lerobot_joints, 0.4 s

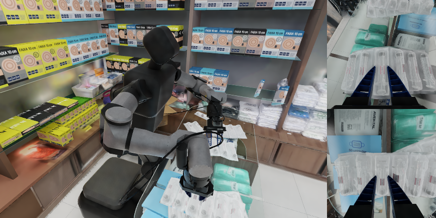R joints -39 -90 40 -95 79 -74 16, 341 -383 42, 1 21 -98, 100 -2 0, 29. L joints -51 45 -47 -110 -111 -61 -77, 377 -29 46, 16 -62 -77, -97 -25 0, 32. Camera 378 -844 693, -31 82 -48, 94 35 0
{"right_j1.pos": -38.9, "right_j2.pos": -89.7, "right_j3.pos": 39.7, "right_j4.pos": -95.4, "right_j5.pos": 79.2, "right_j6.pos": -73.9, "right_j7.pos": 15.6, "right_grip.pos": 29, "left_j1.pos": -51.2, "left_j2.pos": 45.4, "left_j3.pos": -46.6, "left_j4.pos": -110.0, "left_j5.pos": -111.0, "left_j6.pos": -61.5, "left_j7.pos": -76.8, "left_grip.pos": 31}

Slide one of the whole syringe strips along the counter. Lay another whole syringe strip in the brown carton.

{"right_j1.pos": -38.9, "right_j2.pos": -89.7, "right_j3.pos": 39.7, "right_j4.pos": -95.4, "right_j5.pos": 79.2, "right_j6.pos": -73.9, "right_j7.pos": 15.6, "right_grip.pos": 0, "left_j1.pos": -53.1, "left_j2.pos": 46.3, "left_j3.pos": -45.2, "left_j4.pos": -111.6, "left_j5.pos": -109.5, "left_j6.pos": -63.5, "left_j7.pos": -78.5, "left_grip.pos": 0}
